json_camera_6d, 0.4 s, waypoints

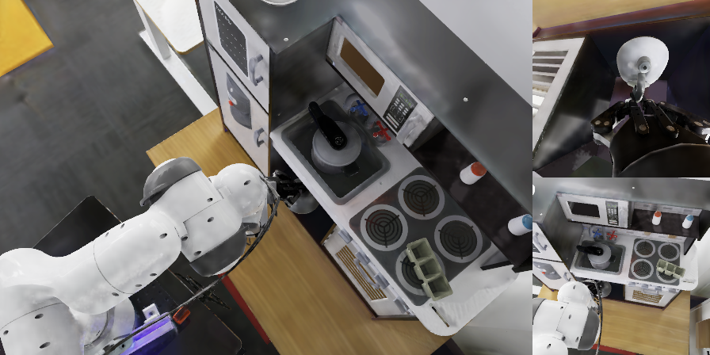R 112 33 1383, 79 -1 61, -38 -79 47, 16. Camera 1056, 0 -31 -95
{"arm": {"position": [0.112, 0.033, 1.383], "rotation": [-0.482, 0.607, 0.632, -0.379, -0.795, 0.474], "gripper": 0.016}}

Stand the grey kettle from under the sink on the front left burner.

{"arm": {"position": [0.119, 0.024, 1.377], "rotation": [-0.465, 0.581, 0.668, -0.367, -0.813, 0.451], "gripper": 0.000}}
